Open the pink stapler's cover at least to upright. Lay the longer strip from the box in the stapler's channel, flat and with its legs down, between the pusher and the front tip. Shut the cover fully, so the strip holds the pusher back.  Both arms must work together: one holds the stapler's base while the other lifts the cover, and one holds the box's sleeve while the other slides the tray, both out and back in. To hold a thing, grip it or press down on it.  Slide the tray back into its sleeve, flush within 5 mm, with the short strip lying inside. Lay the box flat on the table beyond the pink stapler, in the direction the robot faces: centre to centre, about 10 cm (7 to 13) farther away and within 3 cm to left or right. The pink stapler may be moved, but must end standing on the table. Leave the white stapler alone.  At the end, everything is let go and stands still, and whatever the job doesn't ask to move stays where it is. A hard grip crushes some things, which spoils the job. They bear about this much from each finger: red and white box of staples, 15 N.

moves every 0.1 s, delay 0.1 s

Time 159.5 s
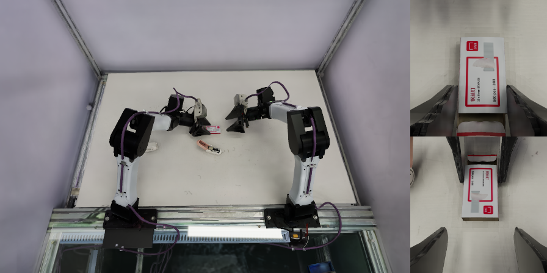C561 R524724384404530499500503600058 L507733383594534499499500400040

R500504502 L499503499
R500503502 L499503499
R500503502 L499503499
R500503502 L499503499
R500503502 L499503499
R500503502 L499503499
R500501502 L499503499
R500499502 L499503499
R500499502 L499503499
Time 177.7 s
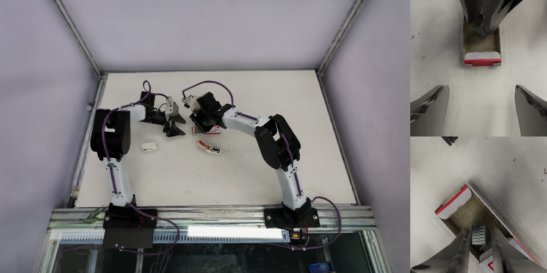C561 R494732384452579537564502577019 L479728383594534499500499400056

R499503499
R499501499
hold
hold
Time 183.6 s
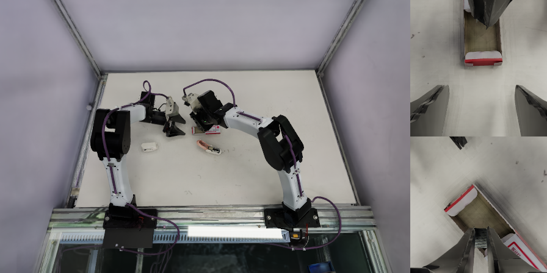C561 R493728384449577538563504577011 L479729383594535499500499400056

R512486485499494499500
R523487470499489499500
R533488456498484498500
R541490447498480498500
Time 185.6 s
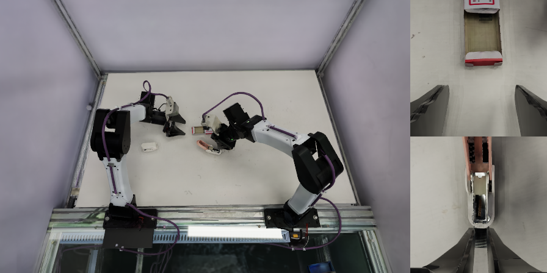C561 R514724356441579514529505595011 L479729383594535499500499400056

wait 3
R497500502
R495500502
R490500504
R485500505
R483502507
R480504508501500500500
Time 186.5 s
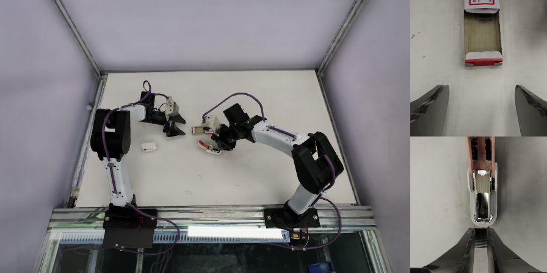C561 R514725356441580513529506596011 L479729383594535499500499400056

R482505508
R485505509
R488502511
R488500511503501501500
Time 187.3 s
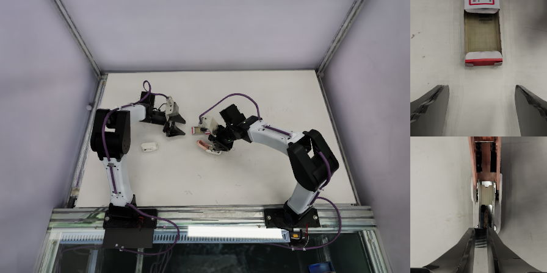C561 R511726356441580512528507596011 L479729383594535499500499400056

R492500508
R495500506
R498499504
R499499502
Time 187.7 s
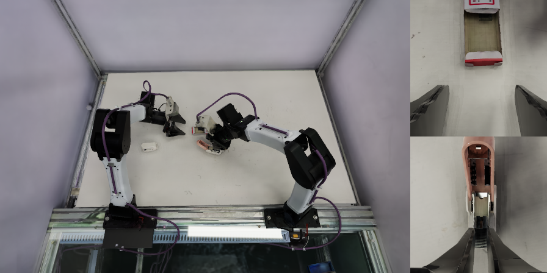C561 R509727357441580513528505596011 L479729383594535499500499400056

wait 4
R500500498499500501500
R500500498
R500500497
R500501497
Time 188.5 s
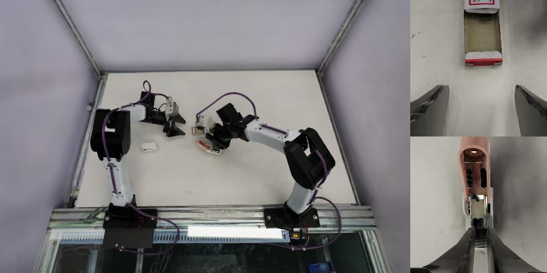C561 R509726358441580514529504596011 L479729383594535499500499400056

R500501497
R500501497
R501501496
R501501496
R501501496
R501501496
R501501497
R501501497
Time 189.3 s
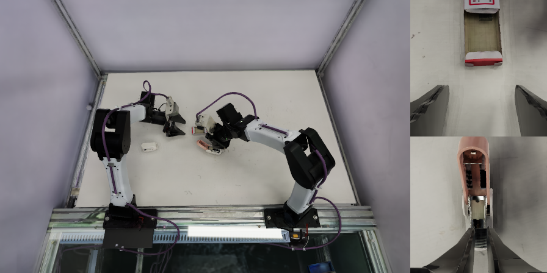C561 R509726358441580514529504595011 L479729383594535499500499400056

R500500498
hold
hold
hold
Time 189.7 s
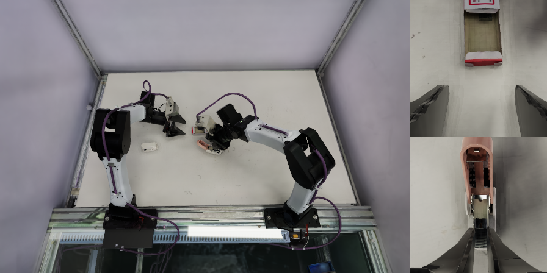C561 R509727357441579513529506596011 L479729383594535499500499400056

R500504499499499499500
R500509499498499499500
R500509499
R500509500
R500509500
R501509500
R501509500
R501509500
R501508500
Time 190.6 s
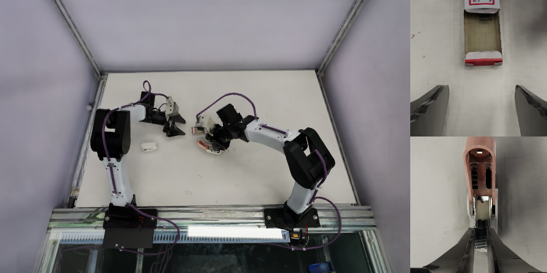C561 R509727357441579512529506596011 L479729383594535499500499400056

R501505501
R501502501
R501502501
R501502501
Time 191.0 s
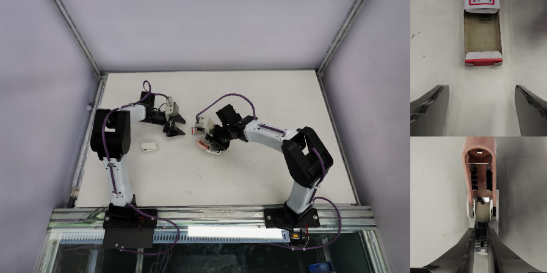C561 R508728357441580512528507596011 L479729383594535499500499400056

R501502500
R502502500
hold
R501498501
R501499501
R501499501
R501499501
R501499501500500499540
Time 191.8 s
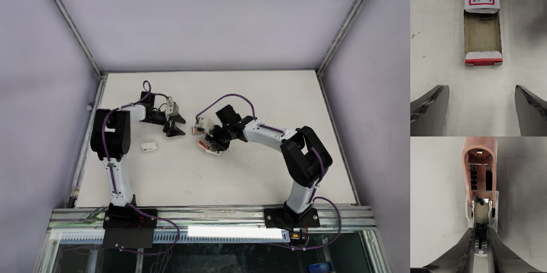C561 R508729357441580511528507596011 L479729383594535499500499400056

R501499500500500499540
R501499501500500499540
R500498502500500500511
R499497503501500500507
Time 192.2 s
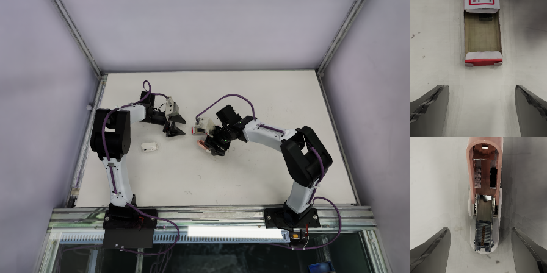C561 R509730356442581510528508596056 L479729383594535499500499400056

R498497503
R498497503
R498497503
R498496502
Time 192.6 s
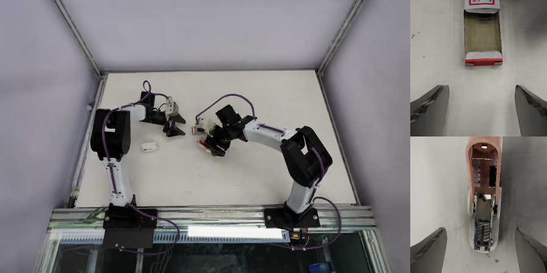C561 R509729356442581510528508596059 L479729383594535499500499400056

R499494502501500502500
R499490501502500502500
R500486500503500503500
R504483507505498509500
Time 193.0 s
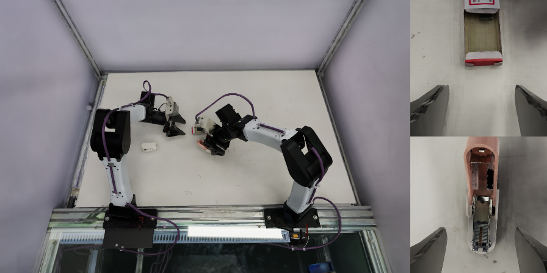C561 R509729357442581511528507596059 L479729383594535499500499400056

R510480516507495514500
R519482533509490526500
R527487545510485534500
R529492550510480540500
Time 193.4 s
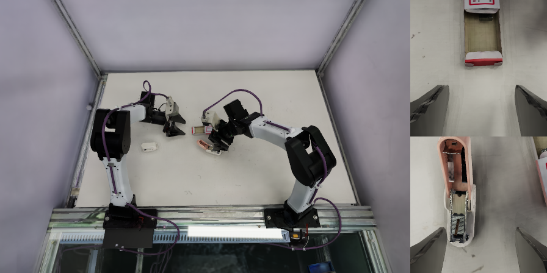C561 R513725365433573514526505597059 L479729383594535499500499400056

R524496548509476543500
R511496533508476538500
R501486523509479533500
R493477507509484524500
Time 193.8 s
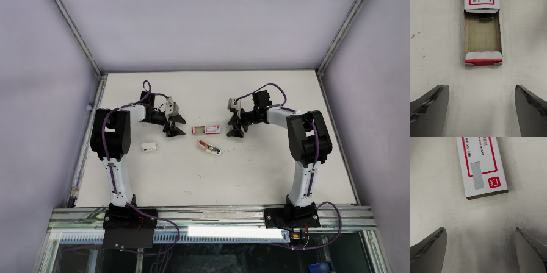C561 R526730382413548509514508599059 L479729383594535499500499400056

R489476497506488517500
R492483491502492511500
R494489491500494508500
R496491492499495506500
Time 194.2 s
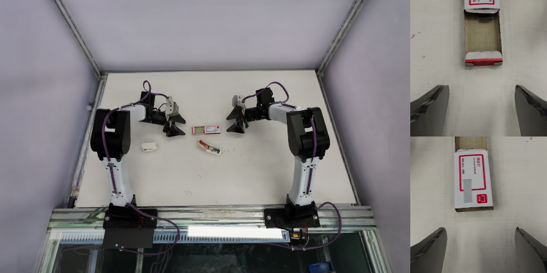C561 R524726385407536504504501600059 L479729383594535499500499400056

R496493492498496506500
R497495493498497505500
R498498494498498503500
R499500496
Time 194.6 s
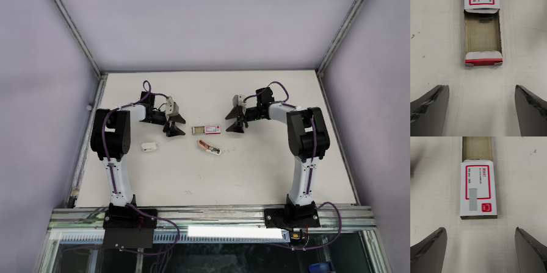C561 R523724384405531501501501600059 L479729383594535499500499400056

R500502497
R501503498
R501503499
R501503499
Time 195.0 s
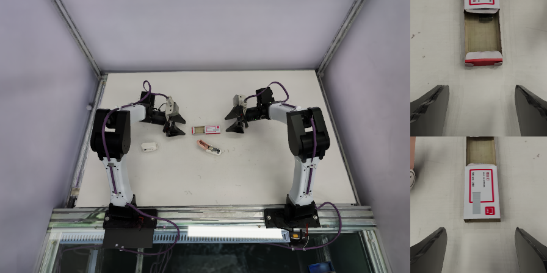C561 R523724383405530499500501600059 L479729383594535499500499400056

R501503499
R501503499
R501503499
R501502499
R501502499
R501502499
R501502499
R500502499
R500502500
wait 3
R497503501500501500505 L499502499499500498467
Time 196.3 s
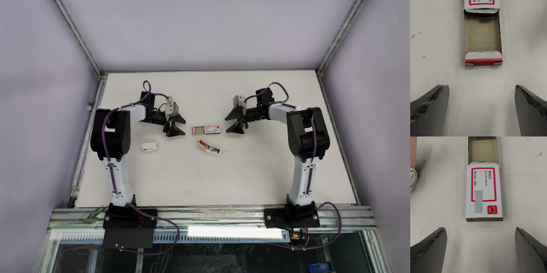C561 R523724382405530499500502600059 L479729383594535499500499400056

R493506501500501500505 L499503498499499495467
R486510502 L501507497499498493475
R480513504 L503510495499497491500
R477513504 L504513494498498492500
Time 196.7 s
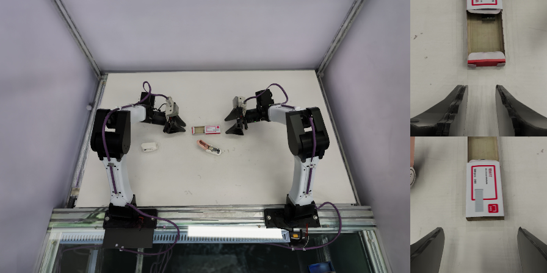C561 R522726382405530500501503600064 L479730383594533501501500400023

R478511504 L505512497499498493500
R482508505 L505508500500499495500
R484506506 L504507498499500496500
R487504506 L503504497499501496500
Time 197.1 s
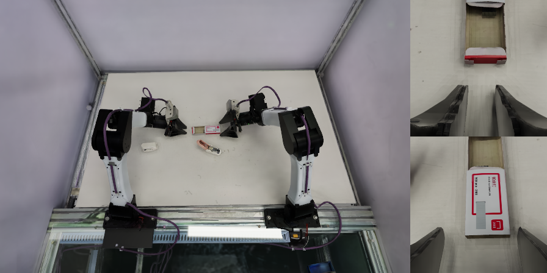C561 R516731382405530499500504600064 L480733383595530503504500400023

R489503505 L502504495498501497500
R493501505 L501504494498501498500
R495500504 L501504494498501498500
R496499503 L501504494
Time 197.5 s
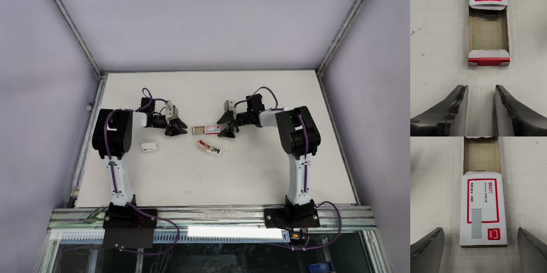C561 R514732383405530499500503600064 L481733383596528503503501400023

R496499502 L501504494498501498500
R496499502 L501504494
R496500502 L501504494
R496499501 L500504495
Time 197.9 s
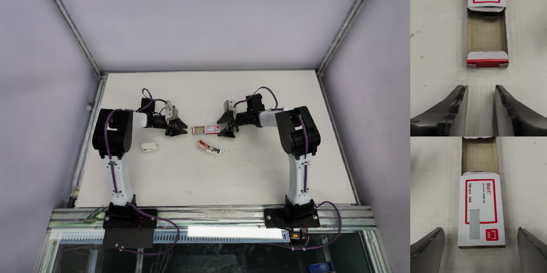C561 R514732383405530500501503600064 L481733383596527503502501400023

R498499501 L500503496
L499503498
L499503498
L499503499
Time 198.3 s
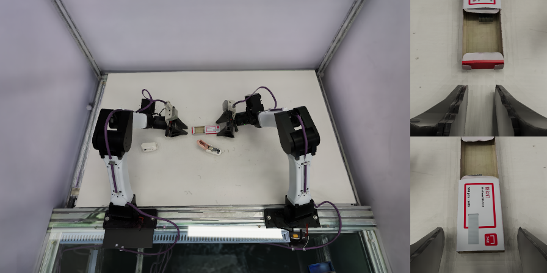C561 R513732383405530500501502600064 L481733382597526502502500400022

L499503499
L499503499
L499503499
L499503499
L499503499
L499503499
L499503500
L499503500
L499502500
R500500500500500500495 L499502500
R500501500500500500495 L499502500
R500501500500500500495 L499502500
R500501500500500500491 L499502500
R500501500500500500495 L499502500
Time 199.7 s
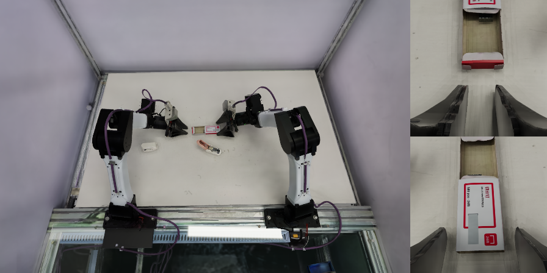C561 R513732383405530500501502600058 L481733382597525502502500400022

R500501500500500500491 L499502500
R500501500500500500491 L501502500
R500501500500500500495 L503503500
R500501500500500500491 L507503501499501501500
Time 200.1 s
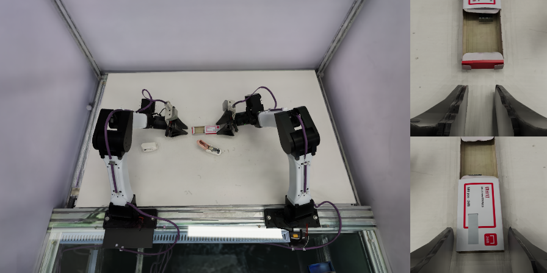C561 R513732383405530500501502600046 L481733382597525502502500400022

R500501500500500500491 L511503503499502501500
R500501500500500500491 L517503503
R500500500500500500493 L523503504500503501500
R500500500500500500495 L527503503
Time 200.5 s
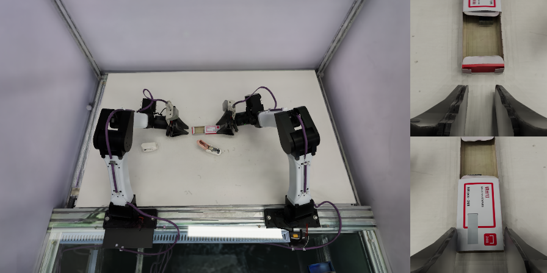C561 R513732383405530500501502600041 L483733382597525501501500400022

R500501500500500500495 L528503504
R500500500500500500506 L528503505
L528503505
L526503504
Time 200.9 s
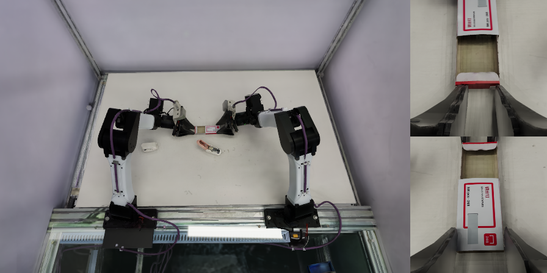C561 R513732383405530500501502600041 L490733382597526498498499400022

L525503503
L521504503
L519504502
L517504501
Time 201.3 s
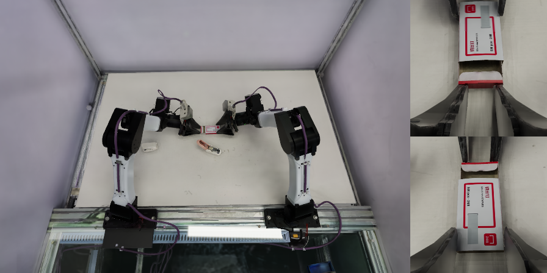C561 R513732383405530500501502600041 L496733382596526499499500400022

L516504501
L514504500
L512504500
L509504499
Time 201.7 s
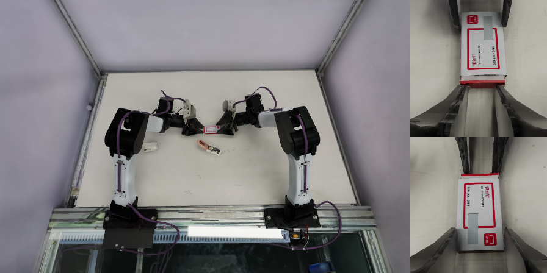C561 R513732383405530500501502600041 L499733383596526499500500400022

L507504499
L507504499
L506504499
L506504499
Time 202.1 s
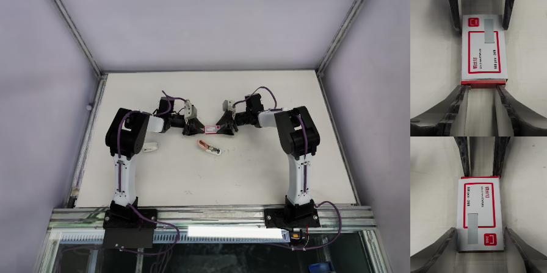C561 R513732383405530500501502600041 L500733383596526500500500400022

L506504499
L505504499
L505504498
L504504498
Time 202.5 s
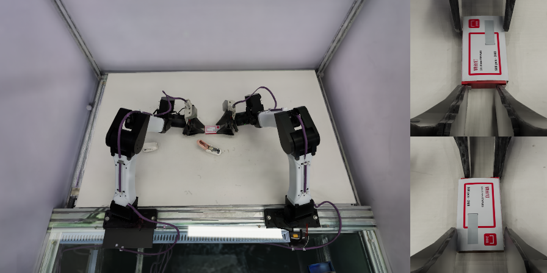C561 R513732383405530500501502600041 L500733383596526500500500400022

L504504498
L503504498
L503504498
L503504498
L503504498
L503504498
L503504498
L503504498
L504504498
L505504498
L506504498
